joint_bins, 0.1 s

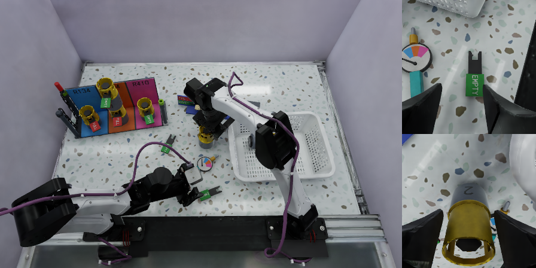R joints 40 130 117 -75 17 85, 346 -21 77, 19 -19 -96, -70 -71 0, 68. L joints -61 67 11 31 6 2, 134 25 62, 34 -84 -42, -92 -38 3, 57. Camera -165 19 967, 49 -1 -87, -1 -100 0

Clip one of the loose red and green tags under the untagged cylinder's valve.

127 129 129 127 126 128 204 126 127 128 126 128 128 173
